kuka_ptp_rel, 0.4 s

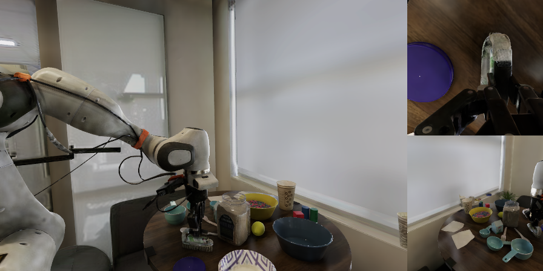R joints -6 -19 10 -142 3 123 44, 430 34 60, 0 1 -100, 66 75 1, 20. Camera 171 -552 425, 44 89 -7, 90 -44 -2

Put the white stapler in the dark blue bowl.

PTP_REL {A1 -0.17, A2 -0.95, A3 -0.40, A4 2.20, A5 -0.06, A6 -3.10, A7 -0.55}
GRIP(0.4)
